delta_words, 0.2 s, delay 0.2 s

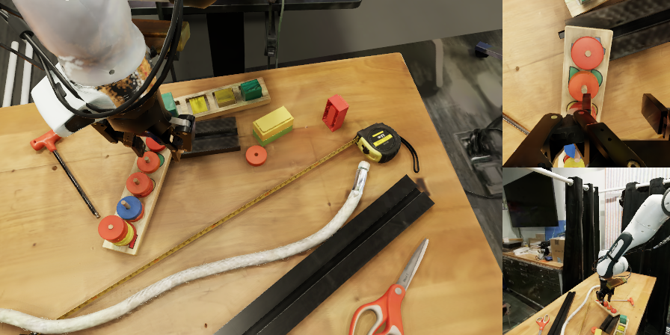R -138 518 292, 5 100 4, 99 -4 -15, 50. Camera 601, 0 89 46, 100 0 0

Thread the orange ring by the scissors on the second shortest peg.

R right 76 up 15 away 19 ccw 10 tipleft 1 open 1
